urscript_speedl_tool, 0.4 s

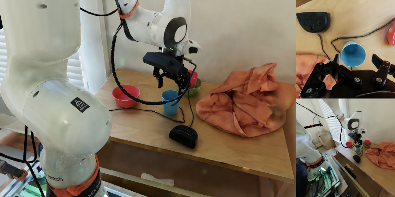R 86 525 753, -1 100 -2, -79 0 62, 88. Camera 630, 0 60 80, 100 0 0

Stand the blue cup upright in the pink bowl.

speedl(in_tool([0.000, 0.000, 0.052, 0.00, 0.00, 0.00]), a=5)
rq_move(0)
